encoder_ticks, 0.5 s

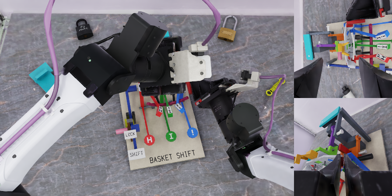R joints 25 89 26 62 7 41, 383 -117 184, 95 32 0, 24 -71 -66, 6. L joints -44 104 112 -53 8 46, 344 -27 293, 40 -60 -70, -90 -8 -44, 60. Camera 5 6 868, 42 1 -91, 0 -100 -1
2336,3056,2348,2754,2128,2514,6,1544,3237,3328,1448,2144,2574,60

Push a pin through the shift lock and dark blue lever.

2352,3062,2344,2700,2116,2511,4,1544,3237,3328,1448,2144,2574,60
